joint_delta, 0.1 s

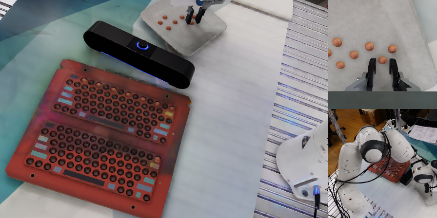R joints -22 25 -15 -131 14 155 49, 406 -333 24, 0 0 -100, -81 -59 0, 24. Camera 385 415 733, 1 -50 -87, -93 -31 18

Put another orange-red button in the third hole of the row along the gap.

R497512505503506511496499
